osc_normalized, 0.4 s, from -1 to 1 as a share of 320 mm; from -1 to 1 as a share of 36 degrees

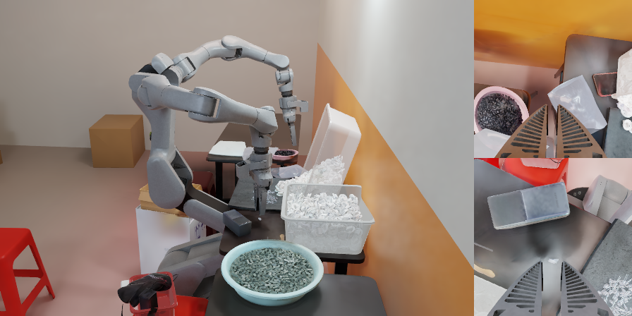R 418 -206 36, 0 0 -100, -42 91 0, 35. L 557 384 125, 17 -6 -98, 9 -99 8, 17. Camera 492 -1764 819, -10 93 -34, 99 10 0

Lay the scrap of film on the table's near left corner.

[0.001, 0.001, -0.028, -0.005, 0.003, 0.029, 0.54, 0.000, 0.000, 0.000, 0.000, 0.000, 0.000, 0.70]
